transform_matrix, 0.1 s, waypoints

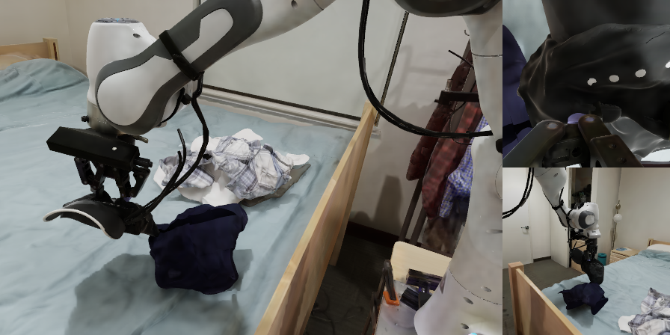R 675 101 200, 13 1 -99, 96 25 13, 44. Camera 222 560 601, 30 -84 -45, -92 -38 9
matrix: -0.254 0.958 0.134 0.675 0.967 0.255 0.014 0.101 -0.020 0.133 -0.991 0.200; gripper: 0.044

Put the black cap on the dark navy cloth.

matrix: -0.279 0.953 0.122 0.622 0.960 0.278 0.028 0.070 -0.007 0.125 -0.992 0.219; gripper: 0.004
